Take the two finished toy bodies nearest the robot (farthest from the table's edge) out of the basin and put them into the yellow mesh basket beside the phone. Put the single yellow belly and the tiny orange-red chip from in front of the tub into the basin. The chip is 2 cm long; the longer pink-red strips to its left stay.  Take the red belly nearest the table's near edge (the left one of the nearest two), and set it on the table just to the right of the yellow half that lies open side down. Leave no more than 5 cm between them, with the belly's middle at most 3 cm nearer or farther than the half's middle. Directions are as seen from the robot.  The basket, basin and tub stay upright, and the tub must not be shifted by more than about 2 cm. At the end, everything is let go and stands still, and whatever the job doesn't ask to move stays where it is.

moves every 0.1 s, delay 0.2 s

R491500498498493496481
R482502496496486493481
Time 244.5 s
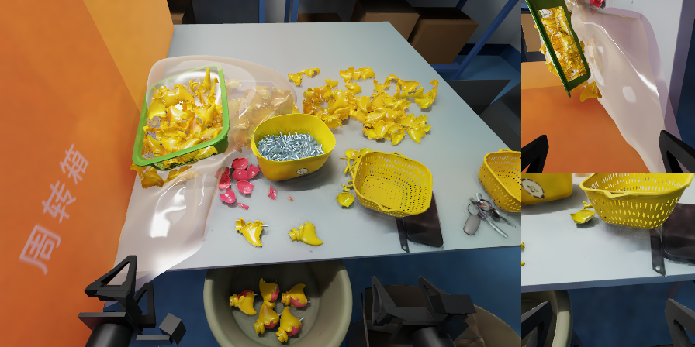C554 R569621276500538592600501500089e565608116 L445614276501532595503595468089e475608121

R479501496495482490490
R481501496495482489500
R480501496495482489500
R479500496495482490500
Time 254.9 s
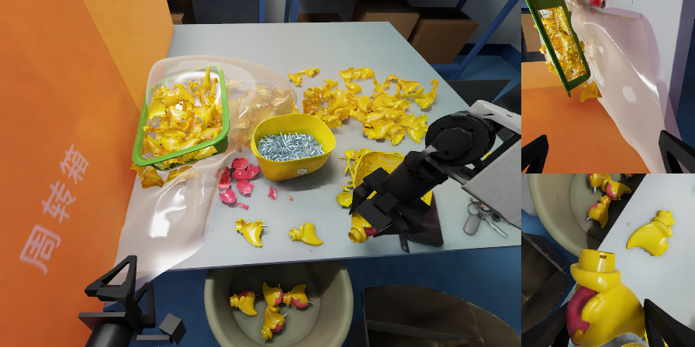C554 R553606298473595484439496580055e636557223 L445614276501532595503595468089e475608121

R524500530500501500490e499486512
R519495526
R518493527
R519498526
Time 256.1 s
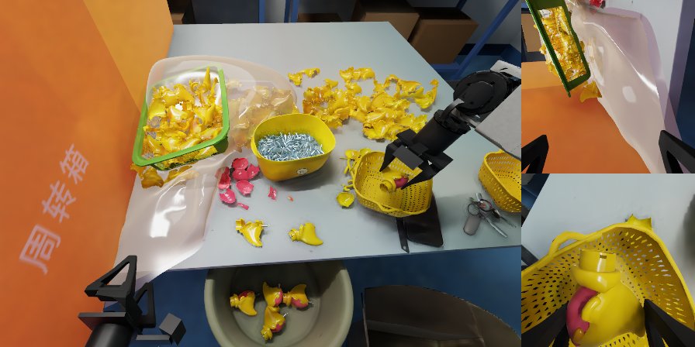C554 R577609325473595485442497581055e631550233 L445614276501532595503595468089e475608121

R504528509e493502506
R504523504
R500516504
R498517501
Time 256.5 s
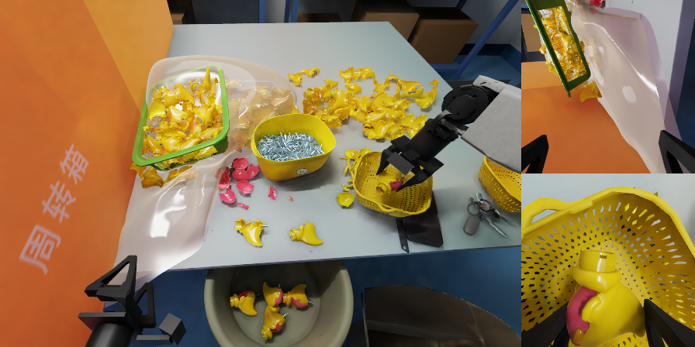C554 R579618329474595485442497582055e628551236 L445614276501532595503595468089e475608121

R498516500
R498516499
R499513499
R499510500
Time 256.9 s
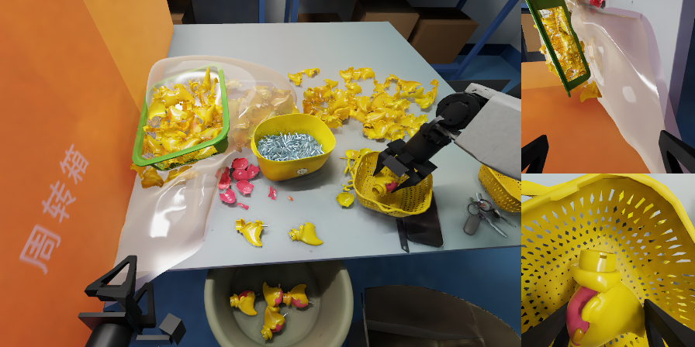C554 R579622330473595486442496582055e627552236 L445614276501532595503595468089e475608121

R499509500
R499510499
R499511499
R499508499500500500514
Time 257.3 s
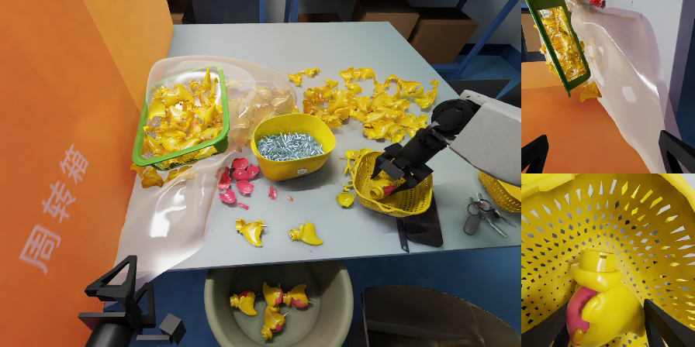C554 R579625330473595486443496582055e626553236 L445614276501532595503595468089e475608121

R499504500500500500510e501497501
R499502500500500500507e501496501
hold
R500496504
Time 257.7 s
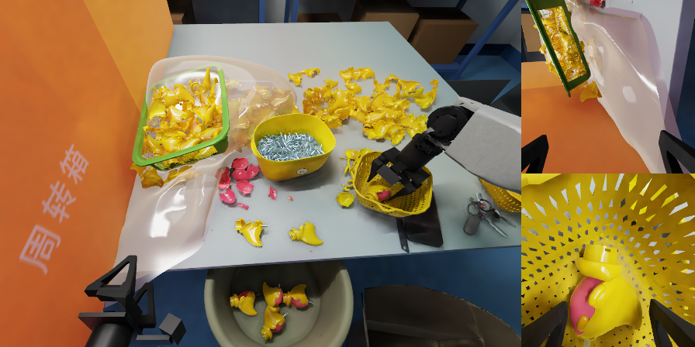C554 R579629329473595485442497582064e625554236 L445614276501532595503595468089e475608121

R500497503
hold
hold
hold
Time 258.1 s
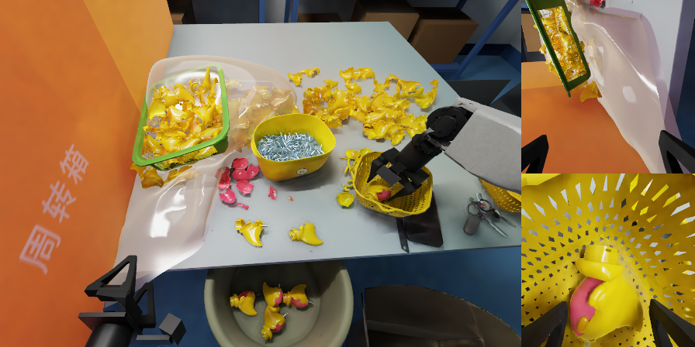C554 R579629329473595485442496582064e625553236 L445614276501532595503595468089e475608121

hold
R502488501502502496500
R503475502504504491500
R503464502506505488493
R502459503506505487493
R488469497506505487494
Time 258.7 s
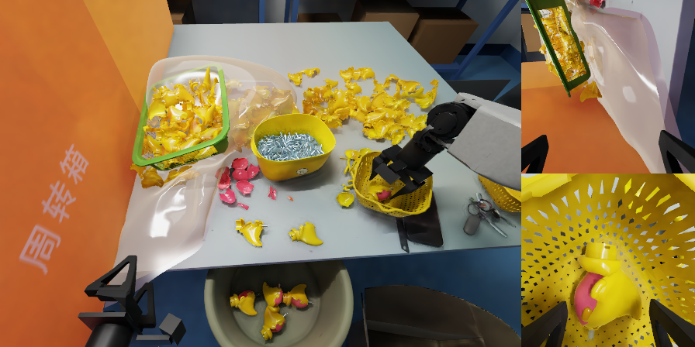C554 R579624330480597490446498584063e627551236 L445614276501532595503595468089e475608121

R474480492506505486500
R474490491504502491500
R470496489503502491500
R470498490504505488500
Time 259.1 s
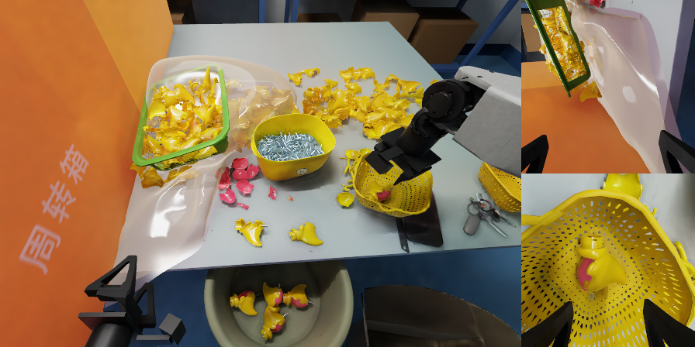C554 R575612329498600500452499588055e630545237 L445614276501532595503595468089e475608121

R471499490504504489500
R461498491505503490500
R463500490505504488500
R466502491504503489500e480490520
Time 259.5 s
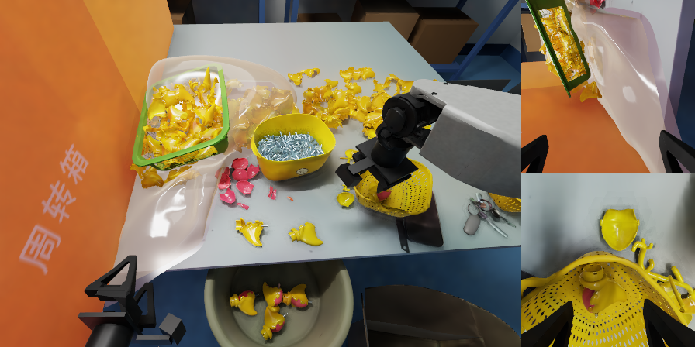C554 R565613325513599505459501591055e626545240 L445614276501532595503595468089e475608121

R470506492503502491500e480490518
R478504497504503492500
R483503499504503494500
R487507497502502495500
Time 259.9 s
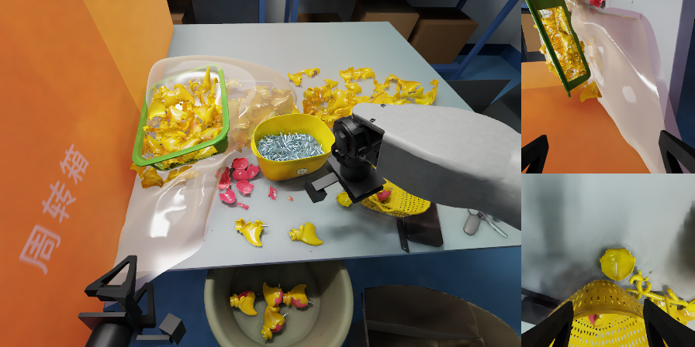C554 R554615321529595509464502593055e619544246 L445614276501532595503595468089e475608121

R494509497501501496500
R499508500501501496500
R502507500501501497500
R503508500501502497500
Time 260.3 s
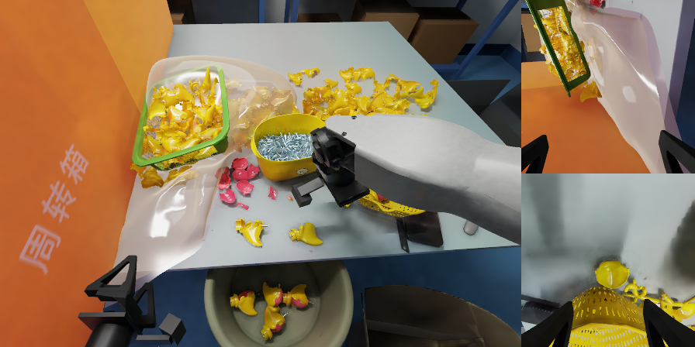C554 R550618321535593512466501594055e614544249 L445614276501532595503595468089e475608121

R501508500501502497500
R500508500501501497500
R499506498
R499503498
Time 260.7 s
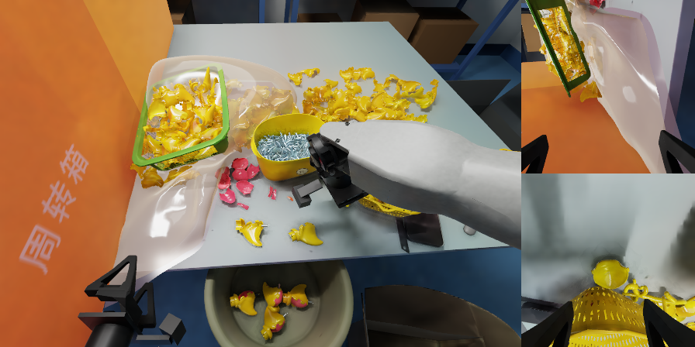C554 R552620322539591513468500595055e613544249 L445614276501532595503595468089e475608121

R500502499
hold
R500501499
R499500499
hold
R503510500499498500500
R506520502500497500500
R509527502499497500500
R510529500
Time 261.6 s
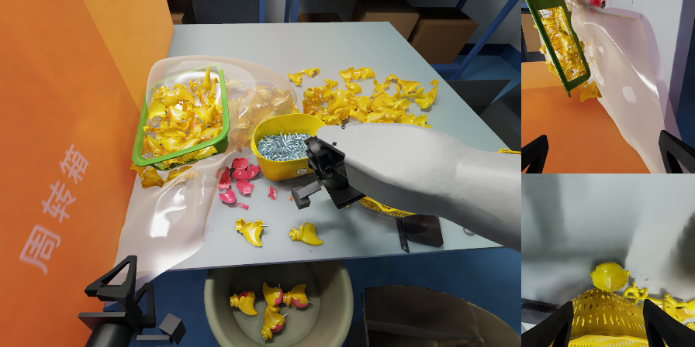C554 R552622322540591514467500594055e612545249 L445614276501532595503595468089e475608121

R508523501e499519492
R505516501e499517493
R502511498500499500495
R500507497499499500495
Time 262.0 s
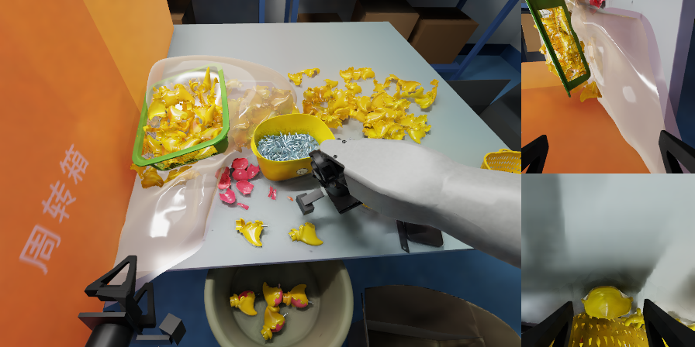C554 R556631324540590515465500594055e612550247 L445614276501532595503595468089e475608121

R500502499499500500492
R500500499500500500492
R500500500500499500492
R500500500500499500492
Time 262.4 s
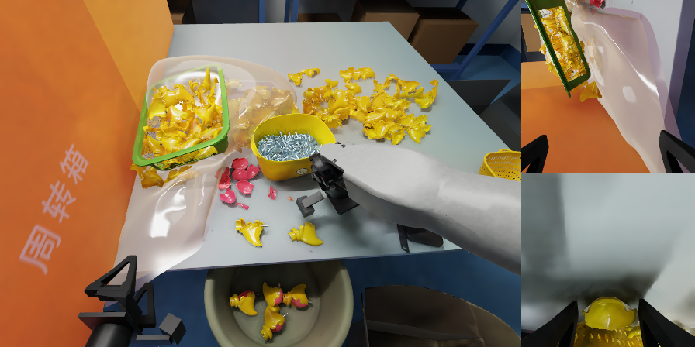C554 R556633324540590514465500594045e612553247 L445614276501532595503595468089e475608121

R500500500500500500492
R500500500500500500492
R500500500500500500495
R500500500500500500495
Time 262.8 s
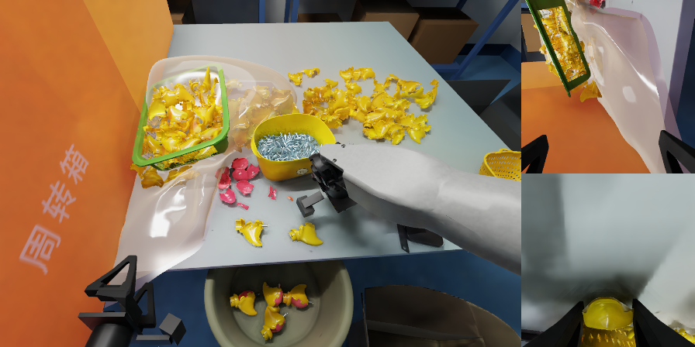C554 R556633324540590514465501594038e612553247 L445614276501532595503595468089e475608121

R499493499500500500506
R497486499
R495475498
R495466500
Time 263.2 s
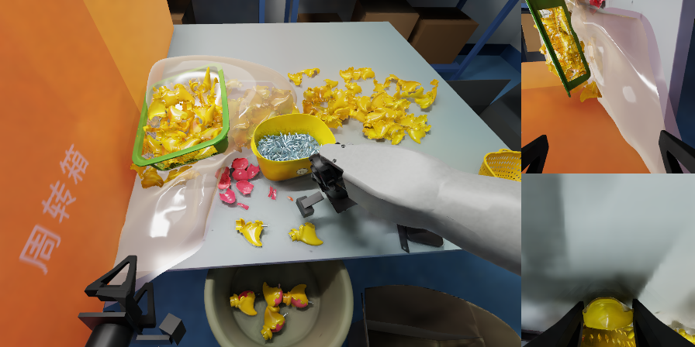C554 R555632323540591514465501594038e612552247 L445614276501532595503595468089e475608121

R497474503
R500488504
R501498501
R502502499
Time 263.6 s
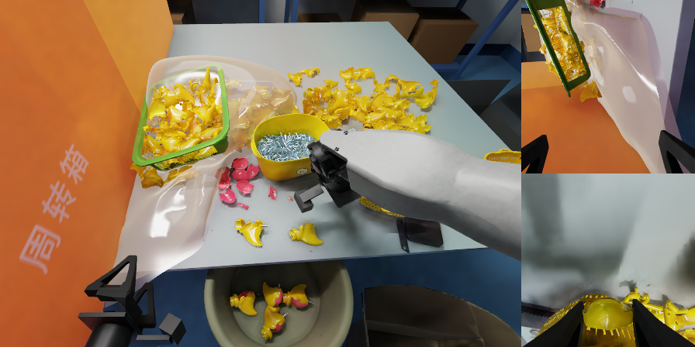C554 R553623323540591515464500593038e613548248 L445614276501532595503595468089e475608121

R502501500
R502501500
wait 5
R496495491499500501500
R492490483498499502500
R488490473497499503500
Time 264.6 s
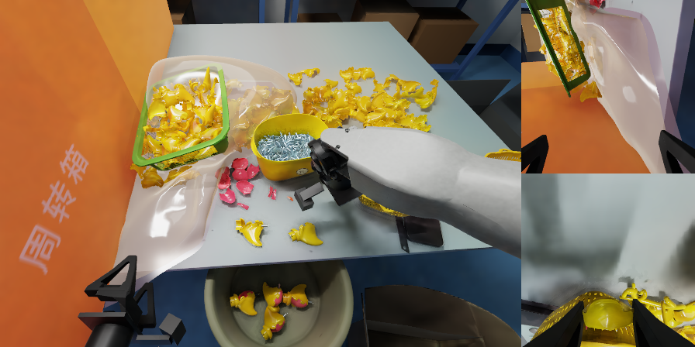C554 R553622323540591515465500593038e614548248 L445614276501532595503595468089e475608121

R484493469497499504500
R483496467496498504500
R483496467496498503500
R484499465496499503500
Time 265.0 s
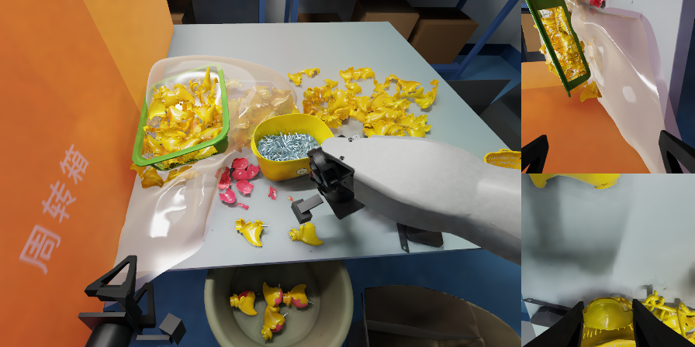C554 R549620312537592512463503593038e617547246 L445614276501532595503595468089e475608121

R483500463496499504500
R488500475497499503500
R489500476497499502500e503496500
R486499472496499502500e502495500
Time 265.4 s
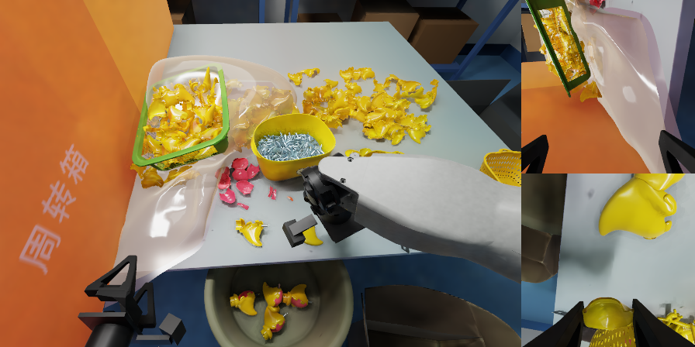C554 R543619299533594508462505592038e619548244 L445614276501532595503595468089e475608121

R483498465496498503500
R487495479498498503500
R488498478498499503500
R487499472497499503500
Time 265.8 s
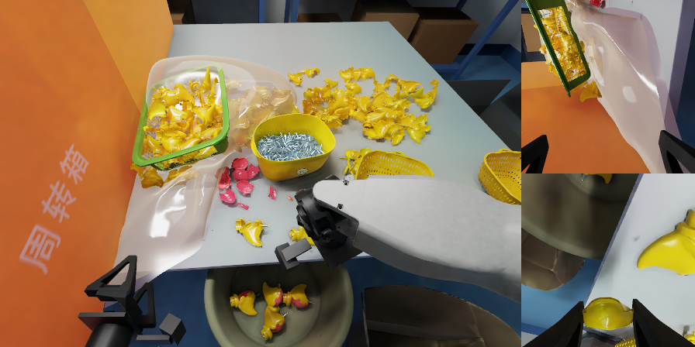C554 R539620288530595504460509591038e620548244 L445614276501532595503595468089e475608121

R484500463495498503500
R487501473496498502500
R488504477497499503500
R486509472497499503500e499504499
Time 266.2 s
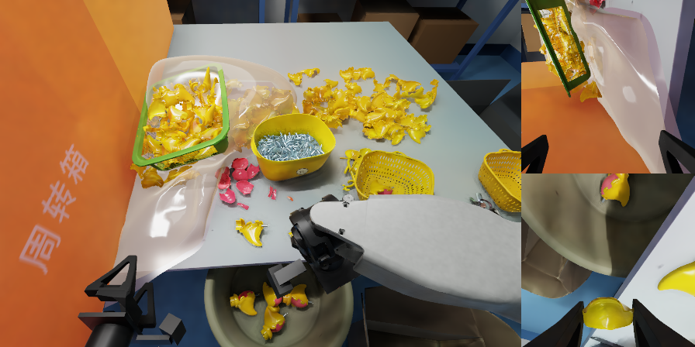C554 R534619278527596501459511590038e621549243 L445614276501532595503595468089e475608121

R483512464496498503500e498506499
R489506476497498502500
R489512484497499503500
R489522483497499504500
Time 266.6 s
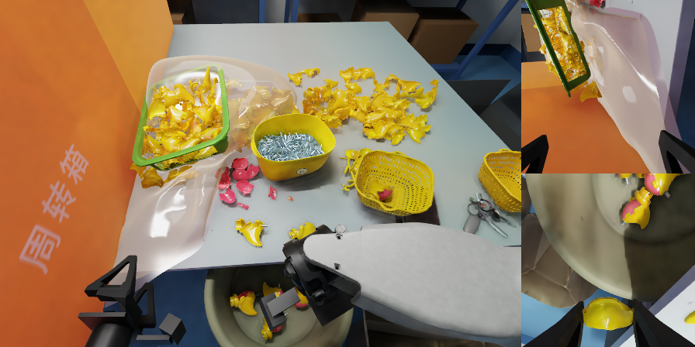C554 R531623266525597496458514589038e621551241 L445614276501532595503595468089e475608121

R489531477496498504500
R493522479496498502500
R495523488496498502500
R496529496496498503500
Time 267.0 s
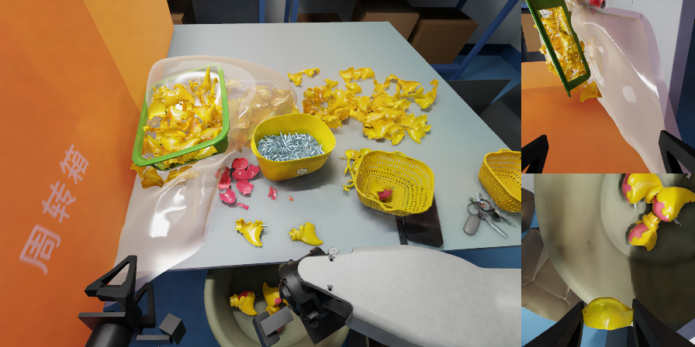C554 R528631260520598493456515589038e620557239 L445614276501532595503595468089e475608121

R496535498496499504500
R497526492496499502500
R497526492496499502500e495523487
R495530497497498503500e494525485
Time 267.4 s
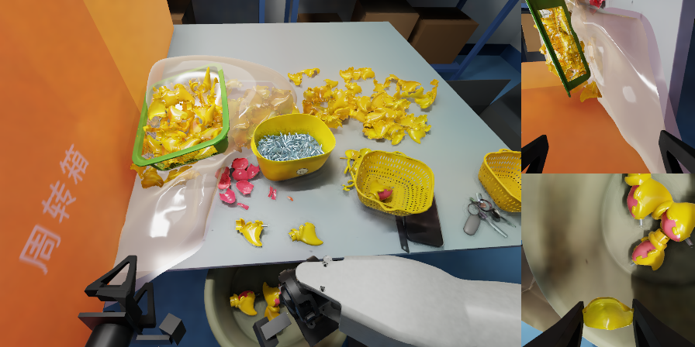C554 R528643259518598489455518587038e619564235 L445614276501532595503595468089e475608121

R496537498496498504500
R499529491496499502500
R497526494496499502500
R495528498497498503500
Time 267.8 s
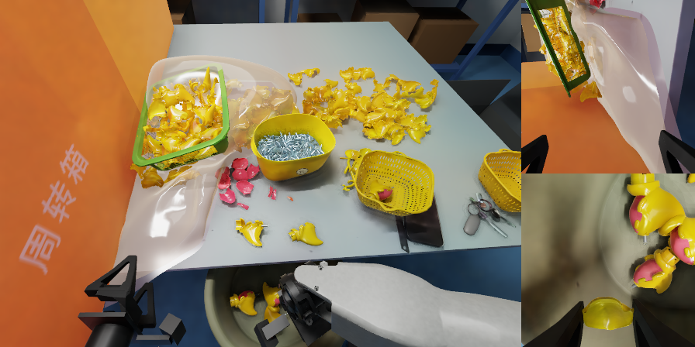C554 R528654258515598485453520586038e618571230 L445614276501532595503595468089e475608121

R495531502497499503500
R497522497497499502500e493516490
R496518495498499502500e494515490
R496516497
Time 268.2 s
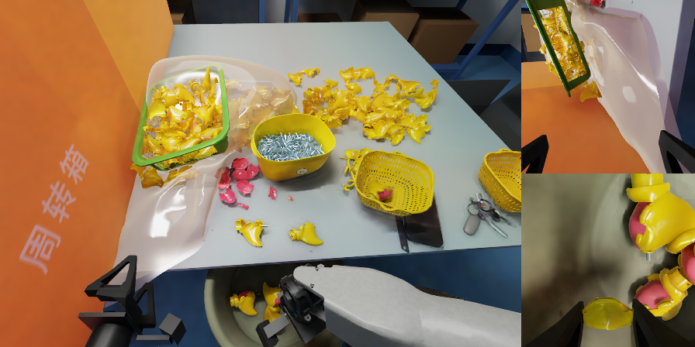C554 R528665258512598482451522585038e615576228 L445614276501532595503595468089e475608121

R496515497498499501500
R497512498
R496506500
R495505499
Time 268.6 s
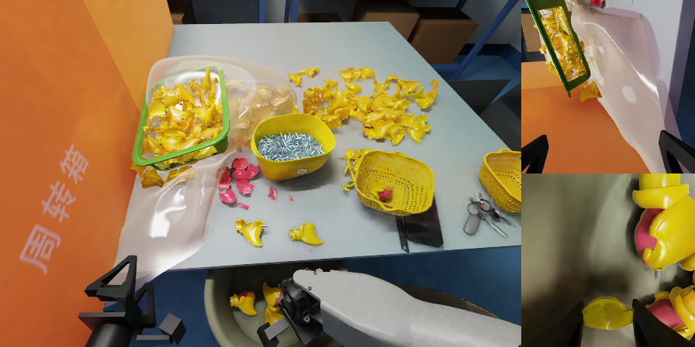C554 R528671257512597481451523584038e614580225 L445614276501532595503595468089e475608121

R496506499
R496507498
R497507497e497507494
R496507498e497507494
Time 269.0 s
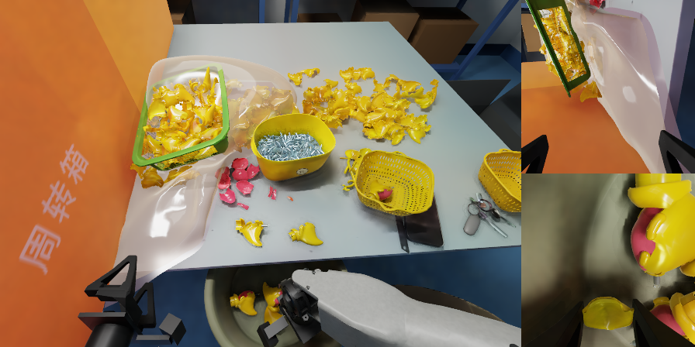C554 R528673257512597481451523584038e613581224 L445614276501532595503595468089e475608121

R496507498
R496503499500499501514
R496499500500499501509
R496498500500499501505
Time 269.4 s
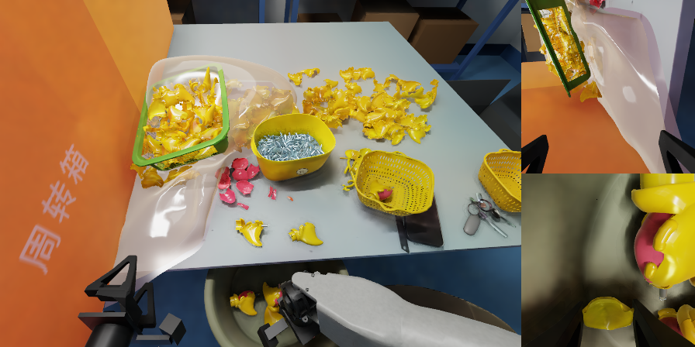C554 R528676257511597480451523584039e612583223 L445614276501532595503595468089e475608121

R497499500
R497499500
R497499500
R497499500
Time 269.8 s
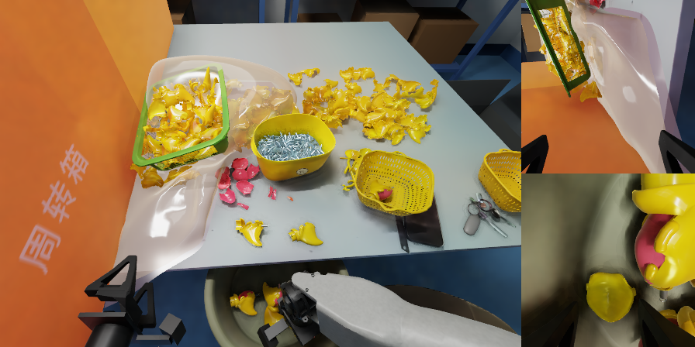C554 R528676257511597480451523584047e612583223 L445614276501532595503595468089e475608121

hold
hold
hold
hold
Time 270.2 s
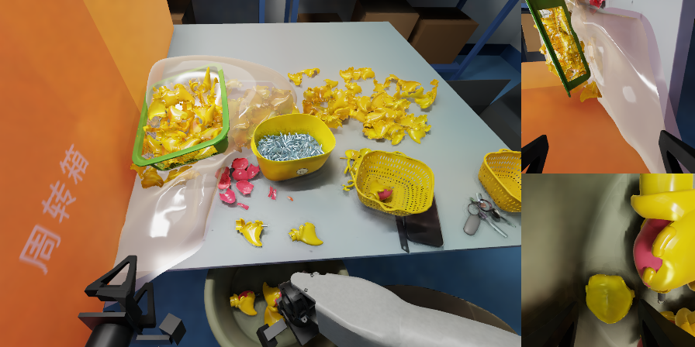C554 R527676256511597480450523584047e612583223 L445614276501532595503595468089e475608121

R499492501499497507500
R498484501499495513500
R500479502498494515515
R502482501498494514515
R494486501498493515509
R488490501498493515500
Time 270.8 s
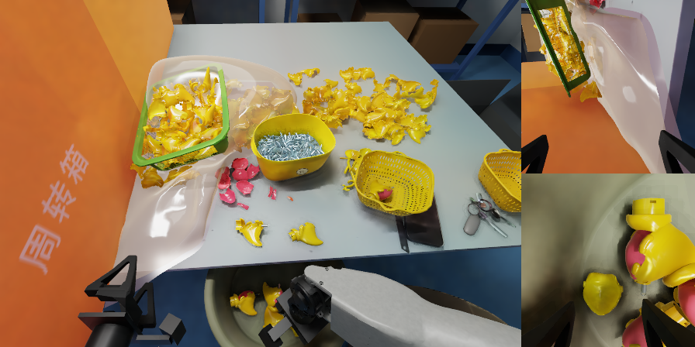C554 R524670258495598478440514579056e617582221 L445614276501532595503595468089e475608121

R492496499499496508500
R492499500499497507500
R490499501498496509500
R489499501498496509500
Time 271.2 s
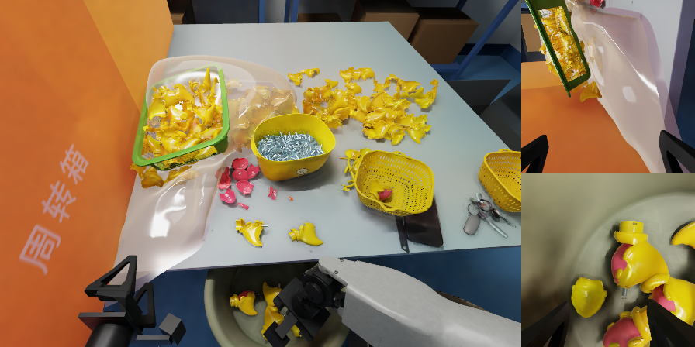C554 R520666258480595476432504573061e620581219 L445614276501532595503595468089e475608121

R493500502499498505500
R493500501499498505500
R492500500499498505500
R493501501499498505500
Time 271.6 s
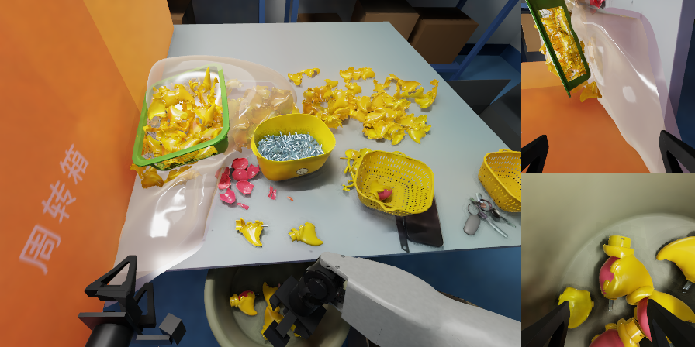C554 R516665259472592473428498569061e619581219 L445614276501532595503595468089e475608121

R493501501499498506500
R493501501499498506500
R496501500
R499501499
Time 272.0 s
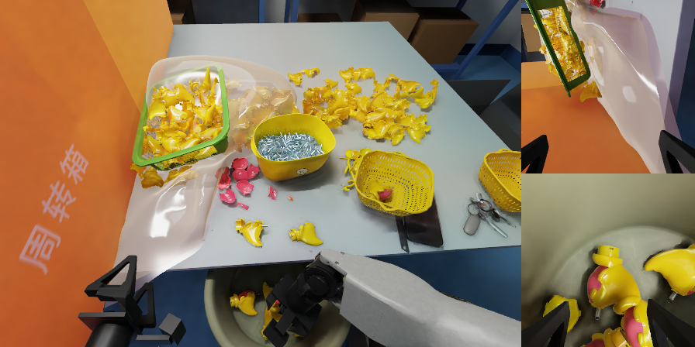C554 R513665260466589471426493567061e618582219 L445614276501532595503595468089e475608121

hold
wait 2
R498510498502496502500
R496519496504491505500
R497516496503493503500
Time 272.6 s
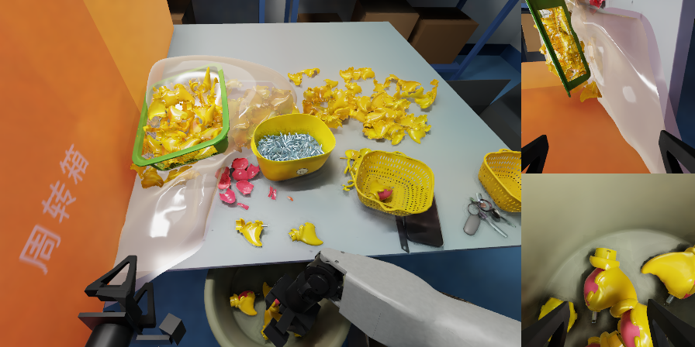C554 R512665260464588471425491566061e618583218 L445614276501532595503595468089e475608121

R497515494
R496514497
R494514498
R497510497
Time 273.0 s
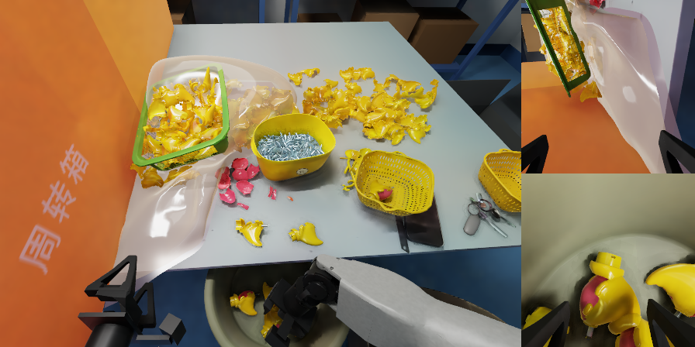C554 R511671259462588471421486560061e616584218 L445614276501532595503595468089e475608121

R498508497
R498508498
R498509498
R498507497
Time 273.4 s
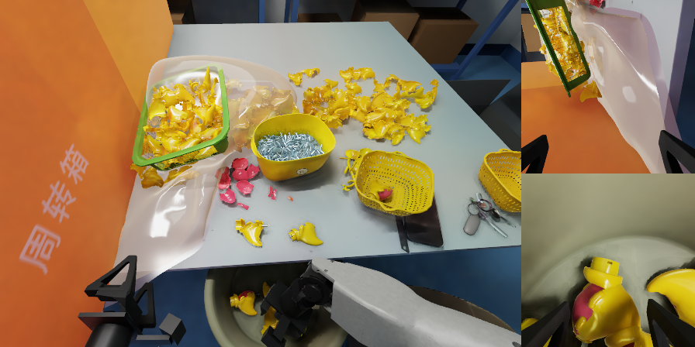C554 R510674258462588471422486560061e614586218 L445614276501532595503595468089e475608121

R499506497
R498507498
R498508499
R499506498500500499492
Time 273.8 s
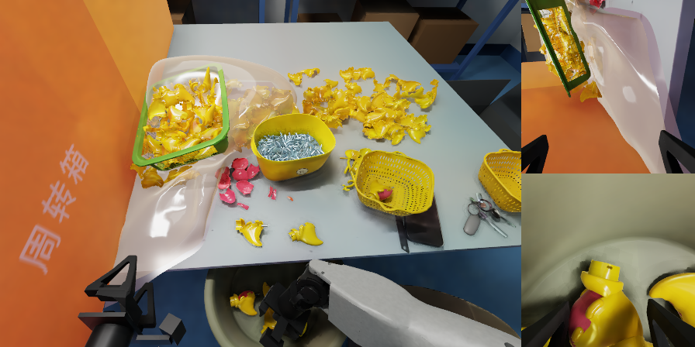C554 R509677258462588471422486560061e613587218 L445614276501532595503595468089e475608121

R499503498500500500492
R500501499500500500484
R501501500500500499484
R501501500500500499484
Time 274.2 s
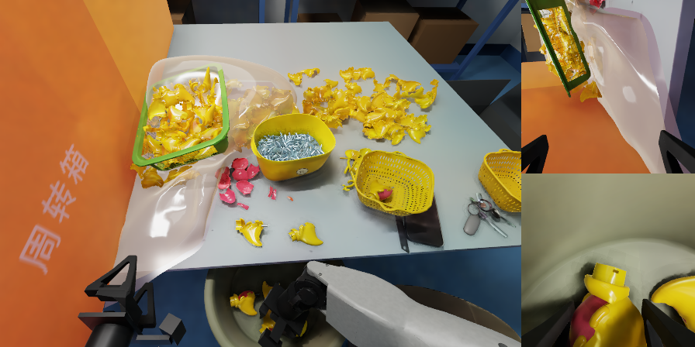C554 R508678257462588471422486560051e612588218 L445614276501532595503595468089e475608121

R501500500500500500492
R501500500500500500492
R501500500500500500492
hold
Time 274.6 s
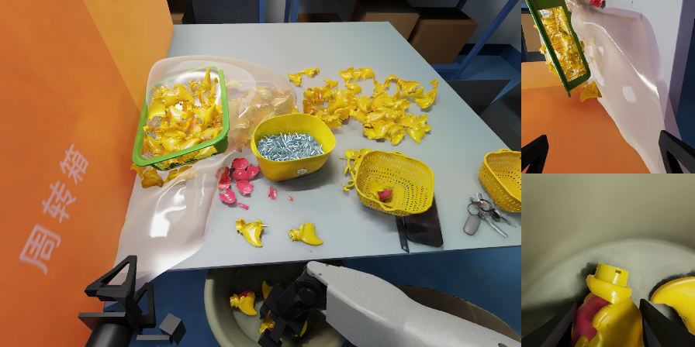C554 R508678257462588471422486560049e612588217 L445614276501532595503595468089e475608121

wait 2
R497499501500500505490
R494497501501500510490
R496498500501500509490
R499500499500500510490
R496499501500500514490
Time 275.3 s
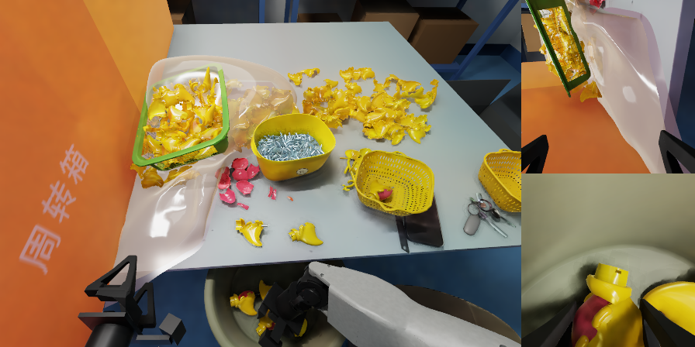C554 R506677257455585472422479560049e612588216 L445614276501532595503595468089e475608121

R496499501500500516490
R498501500500500516490
R500502499499500510490
R502502499499500503490
